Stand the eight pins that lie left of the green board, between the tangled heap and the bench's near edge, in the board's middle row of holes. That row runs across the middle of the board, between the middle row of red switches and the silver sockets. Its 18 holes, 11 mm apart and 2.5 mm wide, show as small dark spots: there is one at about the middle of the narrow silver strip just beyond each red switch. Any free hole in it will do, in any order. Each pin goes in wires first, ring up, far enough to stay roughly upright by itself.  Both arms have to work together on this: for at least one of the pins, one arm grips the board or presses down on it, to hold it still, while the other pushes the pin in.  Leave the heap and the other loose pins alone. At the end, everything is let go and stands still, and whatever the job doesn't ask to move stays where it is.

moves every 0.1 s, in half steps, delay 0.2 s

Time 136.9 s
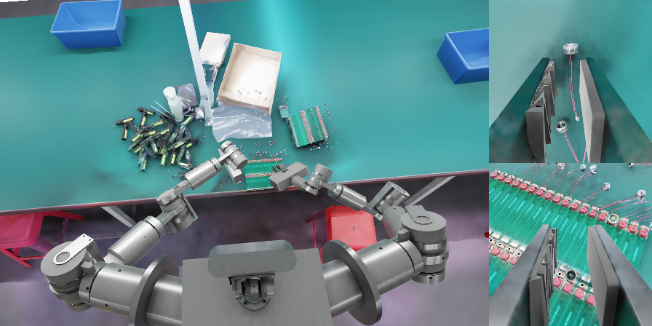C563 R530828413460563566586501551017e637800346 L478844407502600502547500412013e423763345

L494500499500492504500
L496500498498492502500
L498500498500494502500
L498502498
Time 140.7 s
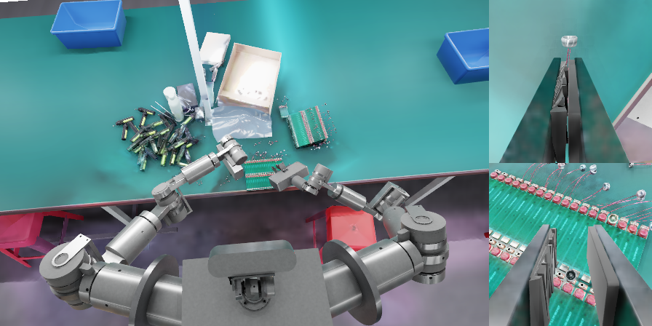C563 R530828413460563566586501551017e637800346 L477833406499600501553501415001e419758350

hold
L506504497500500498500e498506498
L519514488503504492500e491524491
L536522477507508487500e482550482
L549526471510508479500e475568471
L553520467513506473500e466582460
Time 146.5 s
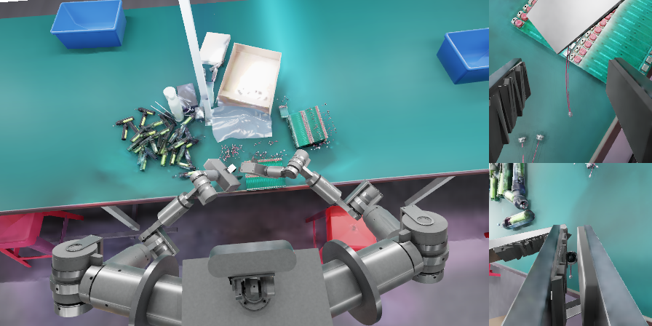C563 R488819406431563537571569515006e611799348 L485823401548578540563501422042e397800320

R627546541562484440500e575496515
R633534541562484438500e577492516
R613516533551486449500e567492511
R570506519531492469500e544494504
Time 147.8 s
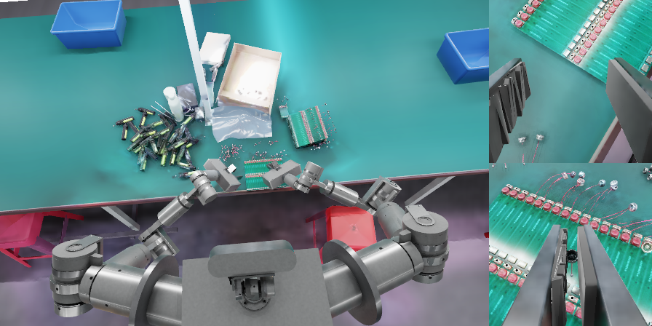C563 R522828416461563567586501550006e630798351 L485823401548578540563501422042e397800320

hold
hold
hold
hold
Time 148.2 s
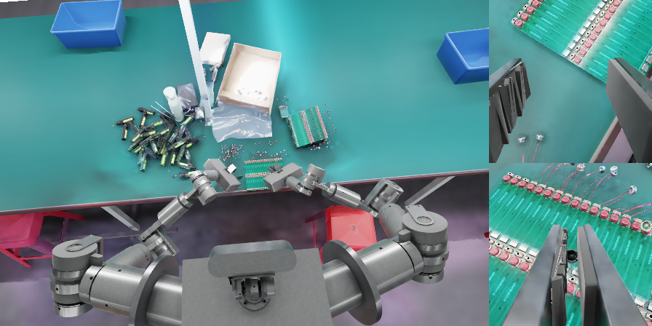C563 R524829413460564566586502550006e632799350 L485823401548578540563501422042e397800320

R500502500
hold
hold
R500502500
R500504500
R500504500
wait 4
L500506504498500504500e505494509
L495524510491498511500e516484522
L488542515482496518500e529470535
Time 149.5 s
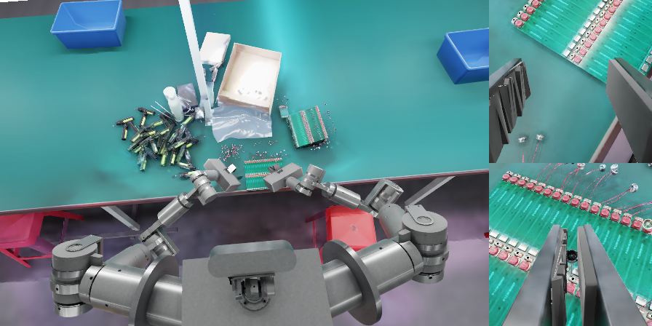C563 R524830413460564566586502550006e632799349 L485823401548578540563502422042e398800321

L480550518475494526500e540458546
L472548517471492529500e545448551
L465540513471490531500e547442551
L461528506473490529500e544442547
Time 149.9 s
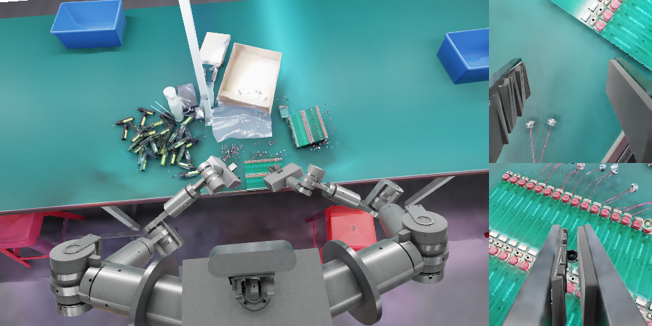C563 R524830413460564566586502550006e632799349 L482832404535588531565501424042e403795327

L462514500475490526500e536446540
L468504497480492520500e529456531
L482498498489496513500e518472518
L494498499498498504500e507490507
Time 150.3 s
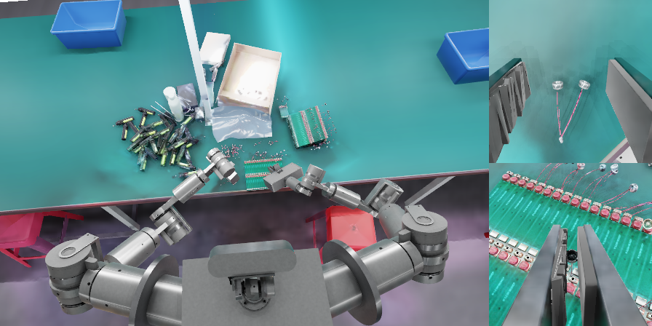C563 R524830413460564566586502550006e632799349 L472839405511599510571500430042e412782337

hold
hold
hold
hold
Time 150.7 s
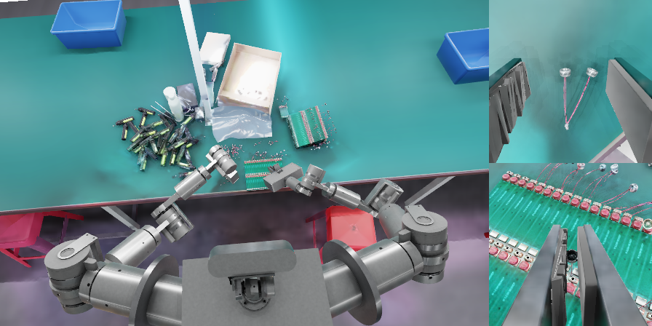C563 R524830413460564566586502550006e632799349 L471839404507599508572500430042e414779339

L500500500500504502500e504496502
L502500498500514502500e506492505
L506500497500526504500e506490505
L507502495499538506500e509486507
L509500493497546506500e509484509
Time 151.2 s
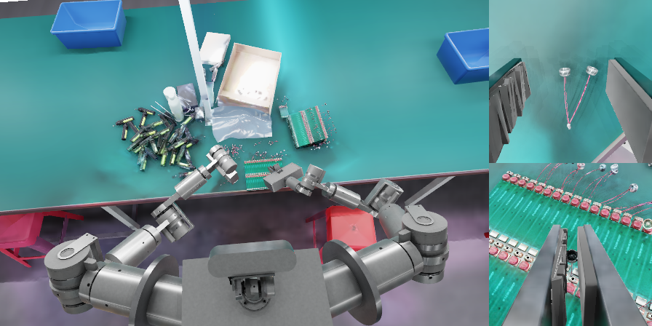C563 R524830413460564566586502550006e632799349 L471839404507600507566501425042e414779339

L507500493497552506500e509482509
L507500493499556508500e509482509
L507500493497554508500e509482509
L505498494497552506500e509482507
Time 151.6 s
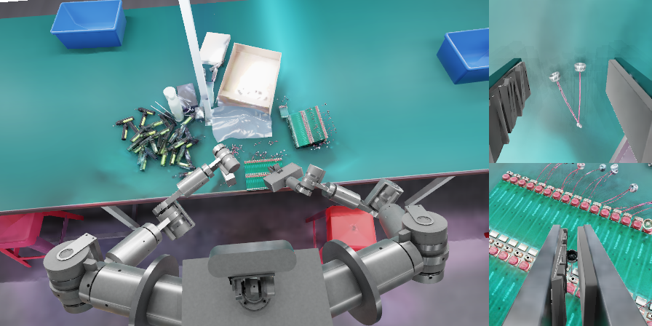C563 R524830413460564566586502550006e632799349 L472840402504600504535502406042e416776341

L502498496498546504500e508488505
L500500496498538504500e508488505
L500500496498530504500e506490505
L500500498500518502500e504494502
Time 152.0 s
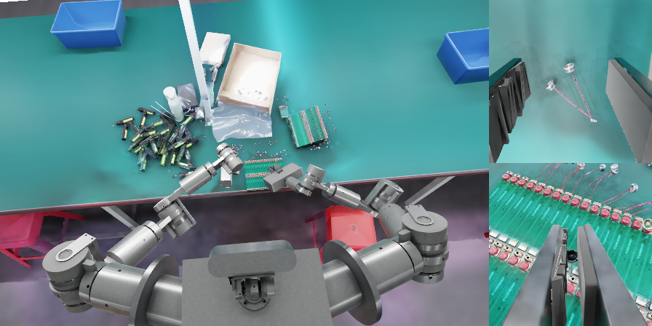C563 R524830413460564566586502550006e632799349 L473840401501600501499501400042e418772342

L500498500500506500500e500498502
hold
hold
hold
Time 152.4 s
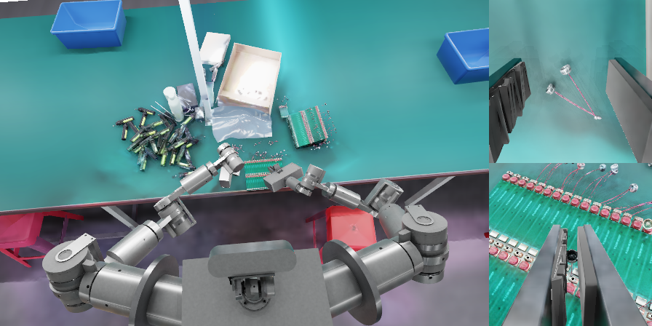C563 R524830413460564566586502550006e632799349 L474839401500600500488500401042e418771343

hold
R502500500 L500502500500498500472
L500504502500496500472
R502500500498500500500 L500506502500496500490
R500502500 L500506500500494500500
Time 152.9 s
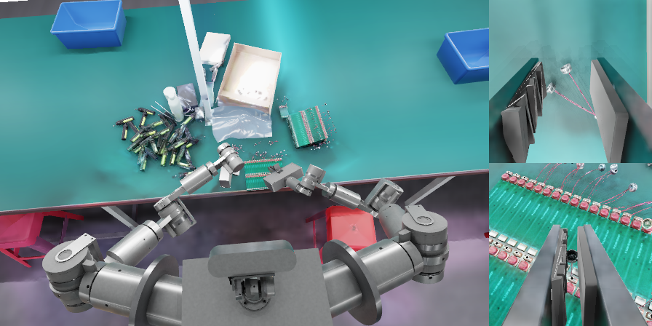C563 R524830413460564566586502550006e632799349 L473839401500600500488500401024e418771343

L500504500500494500500
R500502500 L500506500500494500500
R500504500 L502506500500494500500e493494507
L502506500500494500500e491492509
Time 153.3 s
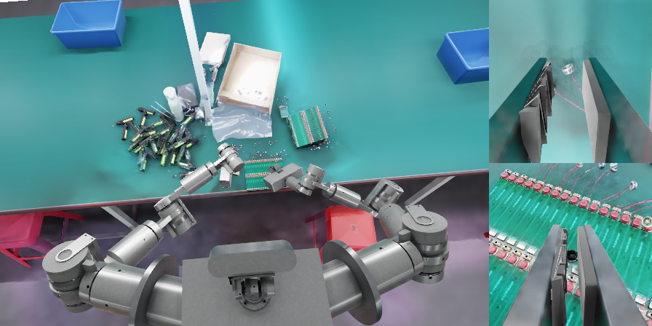C563 R524830413460564566586502550006e632799349 L473841401500600500492500400015e418771343

R500504498 L496504504500494502500
L498504502500494500500
R500504500 L502504500
L500506500
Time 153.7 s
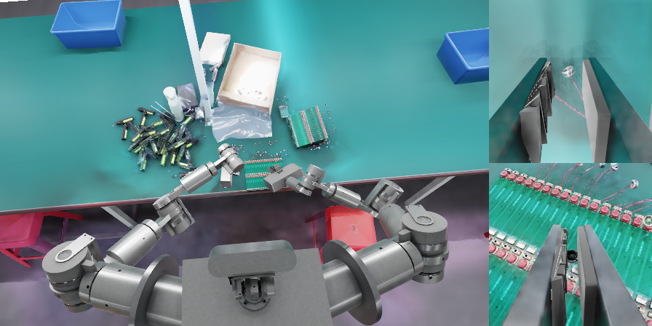C563 R524831413460564566586502550006e633799349 L473842401500600500497500400015e418770344

L500506500
R500504500 L500504500
R500504500 L500504500
L500506500e493494507
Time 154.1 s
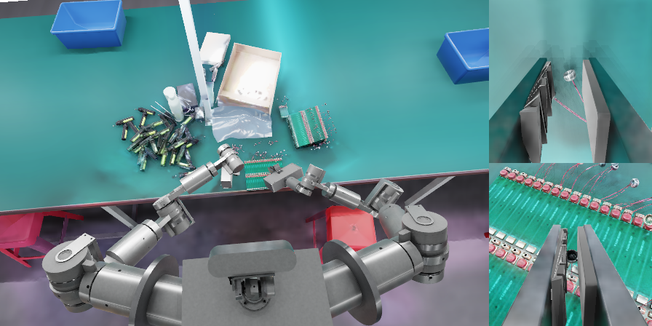C563 R524831413460564566586502550006e633799349 L473843401500600500498500400015e417771344

R500504500 L500504498e491494509
R500506500 L498502502
R500506500
R500506500 L500502500
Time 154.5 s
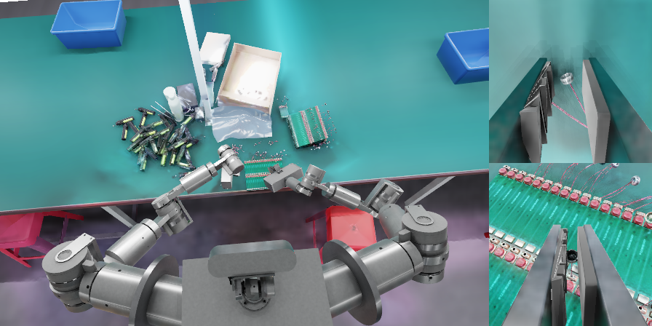C563 R524832413460564565586502550006e633799349 L473844401500600500497500400015e416770344

R500504500e501506490
Re501506490
hold
hold
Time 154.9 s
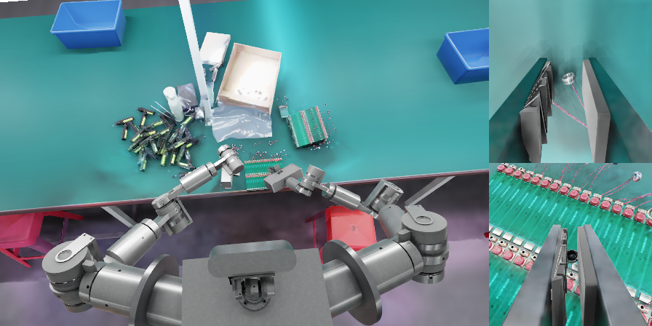C563 R524832413460564565586502550006e633800348 L473844401500600500498500400015e416770344

hold
R500504500 L500502500
R500506500 L500504500
R500506500
R502504498
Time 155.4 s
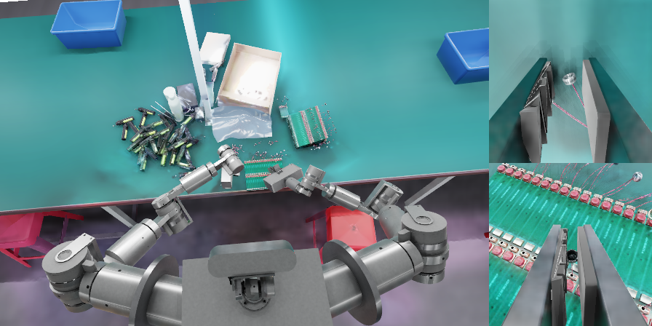C563 R524833413460564566586502550006e632800348 L473844401500600500498500400015e416770344

R502502498500498500514
R500500500500498500506
hold
hold
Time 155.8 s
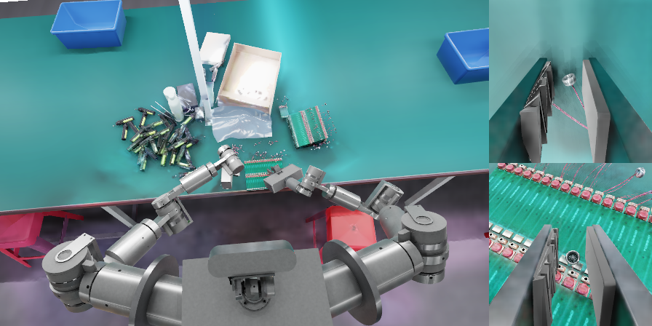C563 R524833412460564565586502551015e633800347 L473844401500600500498500400015e416770344

L500502500500500500495
L500502500500500500495
L500500500500500500495
L500500500500500500495
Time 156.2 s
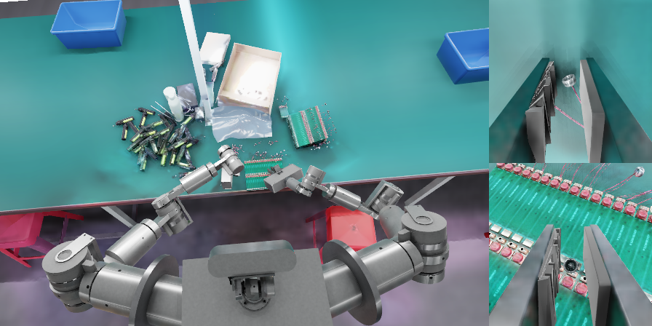C563 R524834413460564565586502551013e633800347 L473844401500600500498500400012e416770344

L500500500500500500495
L500500500500500500495
L500500500500500500495
L500500500500500500495
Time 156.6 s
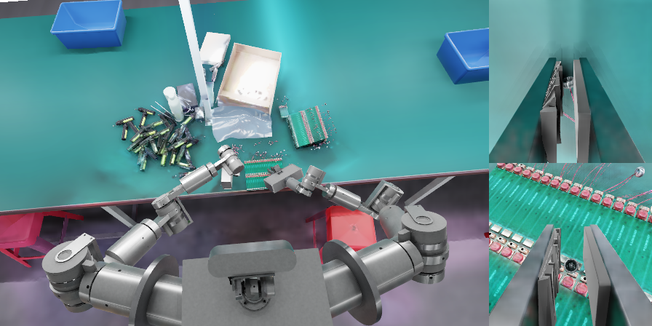C563 R524834413460564565586502551013e633800348 L473844401500600500498500400006e416770344

L500500500500500500507
R500490500 L500498500
R500480500 L500494500
R500476500500500500505 L510496499
R500478500500500500505 L518498498
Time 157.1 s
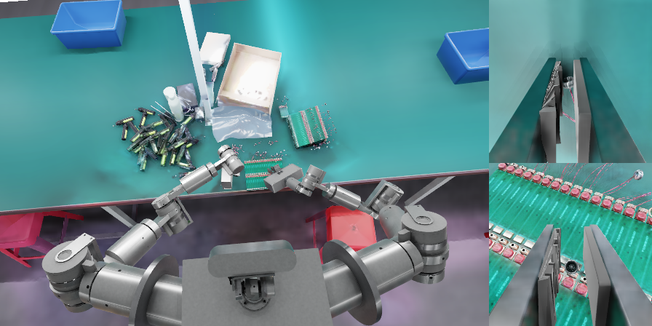C563 R524832412460564565586502551013e633800348 L473844401500600500498500400006e417770344

R500484500 L518496498e511482507
R500492500 L516498498e509480507
L514500501
L516502500
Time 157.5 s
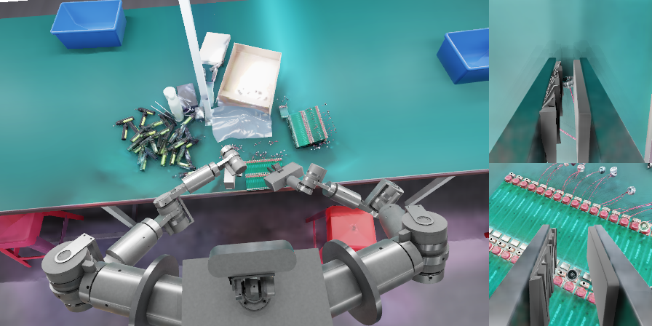C563 R524828412460564565586502551017e632799349 L477844401501600500498500400006e419768345

L512500497
L506500499500500500514
L502500500500500500505
L500500500500500500495
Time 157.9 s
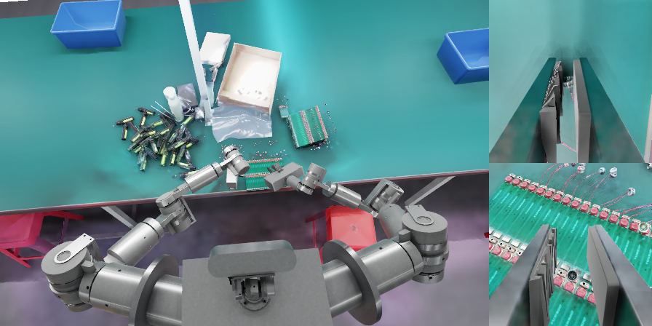C563 R524828412460564565586502551017e632799349 L479844400500600500498500400010e422766344

hold
hold
hold
hold
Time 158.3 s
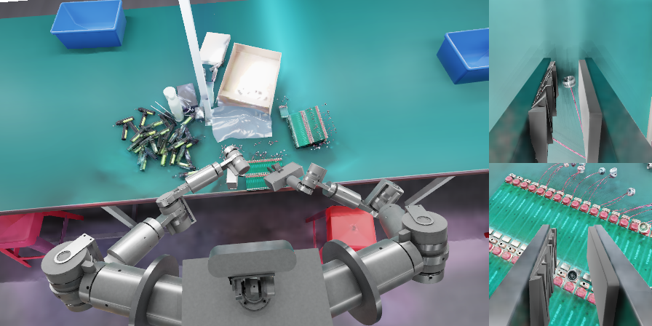C563 R524828412460564565586502551017e632799349 L480844400500600500498500400011e422766344

L494500499500484500500
L490500499500468500500
L490500499500472500500
L490500499500482500500e483500508
L490500497500484500500e483500510
L490500501500486502500
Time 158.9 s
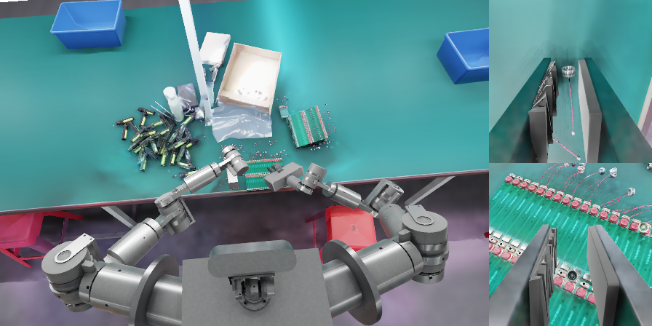C563 R524828412460564565586502551017e632799349 L478844400500600500516500401011e420767344

L494502499500490500500
L494500497500490500500
L492500497500492500500
L496500498500494500500
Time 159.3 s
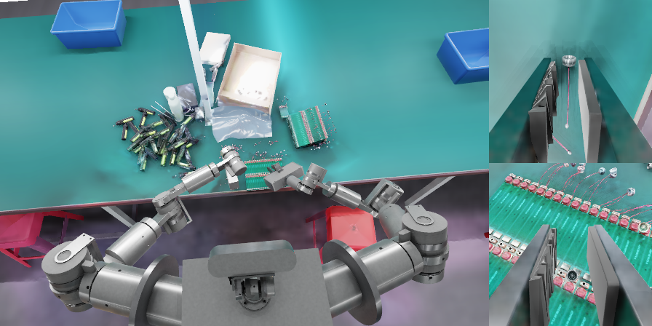C563 R524828412460564565586502551017e632799349 L477844400500600500524500403011e417768345

L496502498500492500500
L496500498500492500500
L494500497500494500500e487498507
L496500498500494500500e487498509
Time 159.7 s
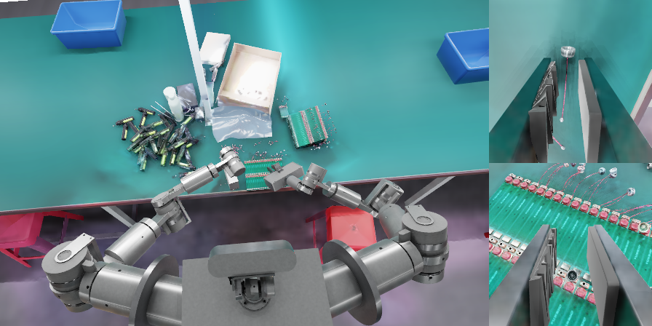C563 R524828412460564565586502551017e632799349 L475844399500600500531500405011e416769345

L494500499500494500500
L496500500500494500500
Re497506492 L494500499500494500500
Re497506492 L496500498500494500500
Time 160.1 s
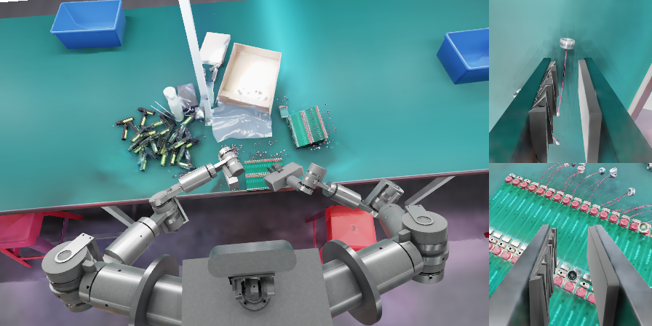C563 R524828412460564565586502551017e632799349 L475844399500600500534500406011e414769346

L498504498
L500504500
hold
hold
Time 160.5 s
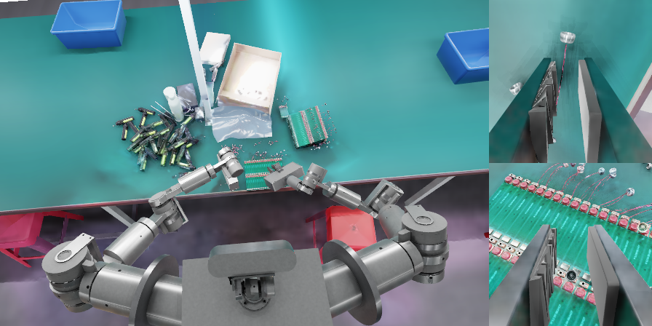C563 R524828412460564565586502551017e632800349 L474844398500600500538500407011e413770346

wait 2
L500502500500508500500
L500502502500518500500
L500500502500520500500
L500500502500518500500
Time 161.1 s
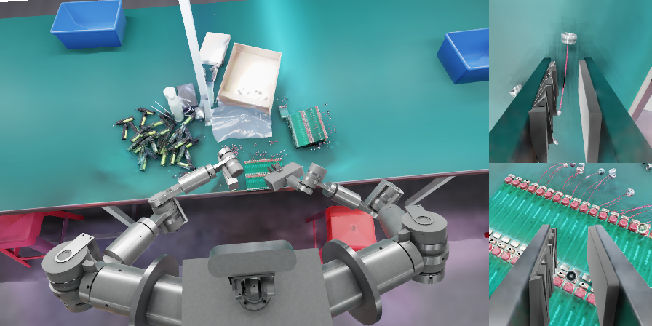C563 R524828413460564565586502551017e632800348 L474844398500600500536500407011e413770346

L498502502500510500500
hold
hold
L500502500
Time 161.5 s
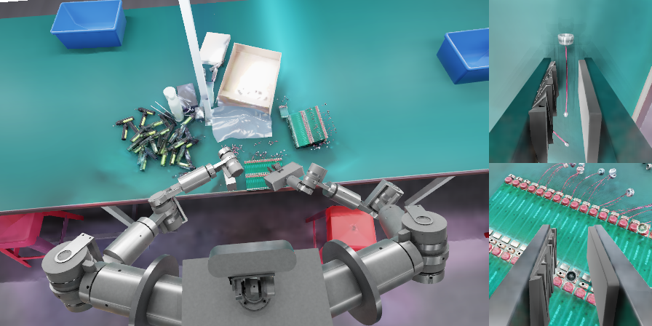C563 R524828413460564565586502551017e632800348 L474845399500600500524500403011e413770347

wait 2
L500500500500500500495
L500500500500500500495
L500500500500500500495
hold
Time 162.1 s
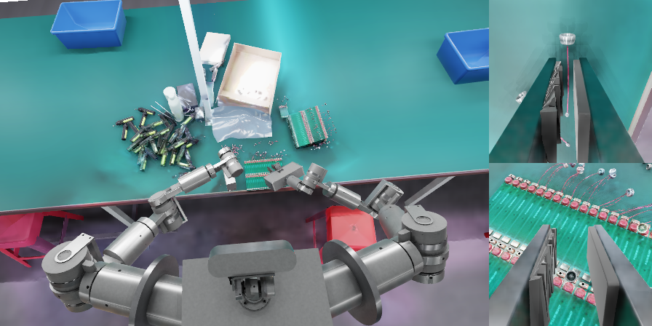C563 R524828413460564565586502551017e632800348 L474845399500600500524500403005e413770347

hold
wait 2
L500488500500500500507
L500476500
L500472502
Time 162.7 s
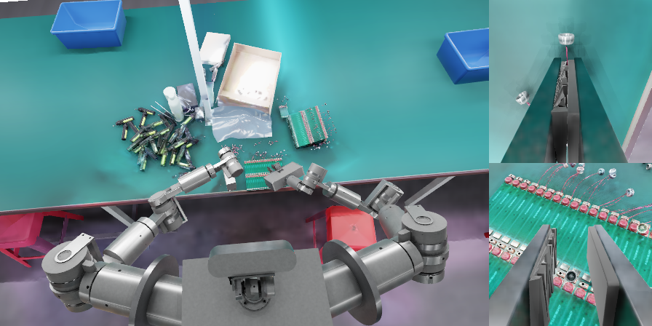C563 R524828413460564565586502551017e632800348 L474844399500600500524500403000e413769347

L500480502
L500480500
L500476500e491486513
L500472502e490482515
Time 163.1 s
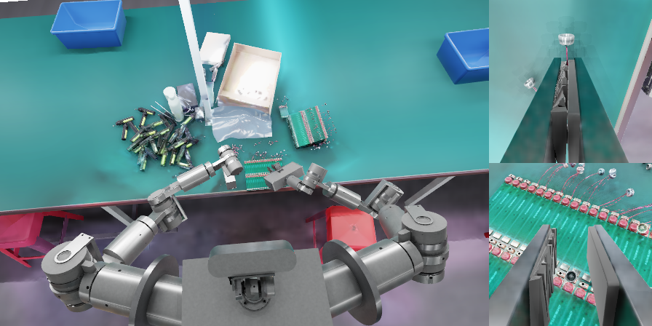C563 R524828413460564565586502551017e632800348 L474840399500600500523500403001e412768348

L498478504
L500492500
hold
hold
